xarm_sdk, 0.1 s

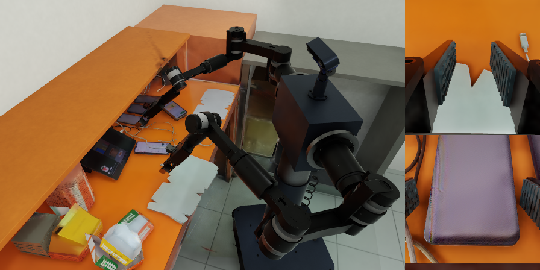R 760 -399 12, 66 -24 -71, -34 -94 0, 84. L 615 30 101, 52 -24 -82, -41 -91 0, 32. Base. Camera 533 811 945, -7 -75 -66, -100 9 0
right.set_servo_cartesian([760.3, -399.2, 11.7, -179.9, -44.6, -20.0])
right.set_gripper_position(841)
left.set_servo_cartesian([615.1, 30.3, 101.0, 179.9, -34.6, -24.3])
left.set_gripper_position(317)
base.move(0.0, 0.0, 0.0)

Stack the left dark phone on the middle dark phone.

right.set_servo_cartesian([760.3, -399.2, 9.5, -179.9, -44.6, -19.9])
right.set_gripper_position(850)
left.set_servo_cartesian([615.0, 30.1, 101.0, 179.9, -34.6, -24.3])
left.set_gripper_position(339)
